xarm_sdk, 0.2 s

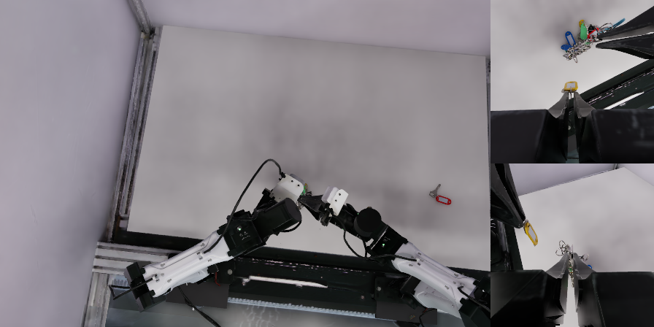R 210 39 202, 41 90 -14, 91 -41 -1, 1. L 168 119 229, 53 -28 -80, -46 -89 0, 3. Camera 11 173 1369, 23 3 -97, 11 -99 0
right.set_servo_cartesian([209.5, 39.4, 201.7, -177.5, -82.0, 63.1])
right.set_gripper_position(13)
left.set_servo_cartesian([167.6, 119.3, 228.7, -179.9, -36.9, -27.5])
left.set_gripper_position(34)

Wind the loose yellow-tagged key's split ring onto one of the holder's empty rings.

right.set_servo_cartesian([210.4, 40.2, 204.6, -176.7, -82.5, 62.6])
right.set_gripper_position(0)
left.set_servo_cartesian([180.1, 95.5, 220.9, -179.6, -47.8, -25.1])
left.set_gripper_position(0)
